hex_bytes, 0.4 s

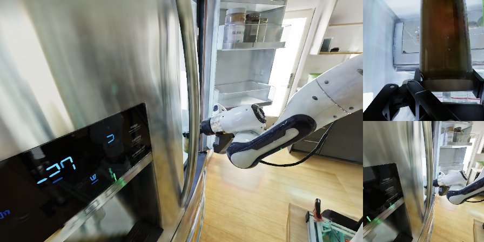R 26 363 629, -66 50 56, -65 0 -76, 63. Camera 607, -1 43 90, 100 3 0

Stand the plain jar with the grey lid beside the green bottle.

8808E8A2A75482D7A0BEF
